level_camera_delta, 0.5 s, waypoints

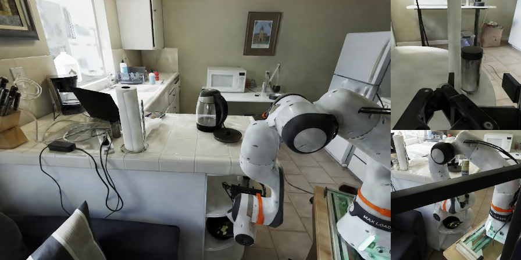R 278 697 779, 27 14 95, 96 1 -28, 67. Camera 1045, 1 42 91, 100 -1 0

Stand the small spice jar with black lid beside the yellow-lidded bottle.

R503498498500497499501
